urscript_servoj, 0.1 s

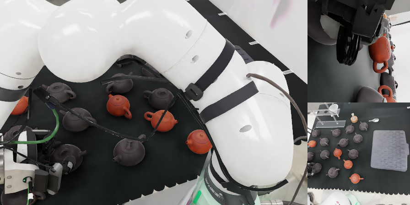R joints 54 53 21 -90 -30 66 34, 275 365 54, 36 -78 -50, 91 42 1, 54, tips -13 -77 260, -14 2 267, -38 -48 187, -55 -49 184, -73 -50 175. Camera -247 307 724, 66 -27 -70, -35 -94 4
servoj([0.9345, 0.9182, 0.3717, -1.5773, -0.5258, 1.1509, 0.5969])
rq_move(108)
set_thumb([-0.013, -0.077, 0.260])
set_index([-0.014, 0.002, 0.267])
set_middle([-0.038, -0.048, 0.187])
set_ring([-0.055, -0.049, 0.184])
set_little([-0.073, -0.050, 0.175])

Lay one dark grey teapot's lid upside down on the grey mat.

servoj([0.9302, 0.8907, 0.3779, -1.5880, -0.5198, 1.1300, 0.5876])
rq_move(164)
